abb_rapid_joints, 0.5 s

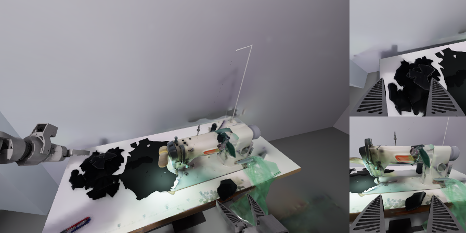R joints -119 -50 -7 -134 22 15 -29, 328 -200 105, 92 17 -34, 19 -98 0, 118. L joints 80 61 -41 -117 -90 65 25, 496 488 173, 64 4 -77, 6 -100 -1, 114. Base. Camera 49 23 667, 84 1 -54, 1 -100 0
T_ROB_R: MoveAbsJ [-119.1,-50.4,-7.2,-133.9,21.8,15.0,-29.2], vmax, fine, tool0;
T_ROB_R: g_MoveTo 118.0;
T_ROB_L: MoveAbsJ [80.4,61.3,-41.1,-116.9,-89.8,65.3,24.6], vmax, fine, tool0;
T_ROB_L: g_MoveTo 113.5;
Set_base [0.0,0.0,0.0];

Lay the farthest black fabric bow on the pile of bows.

T_ROB_R: g_MoveTo 120.0;
T_ROB_L: MoveAbsJ [83.1,62.7,-42.3,-117.1,-92.3,64.2,25.6], vmax, fine, tool0;
T_ROB_L: g_MoveTo 119.9;
